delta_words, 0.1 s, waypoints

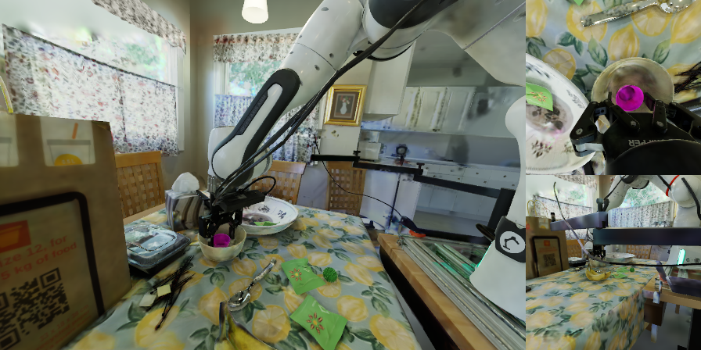R -103 332 519, 0 100 1, -69 1 -73, 73. Camera 370, 2 21 98, 100 -8 0

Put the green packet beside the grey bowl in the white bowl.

R up 4 near 3 tipnear 1 close 1
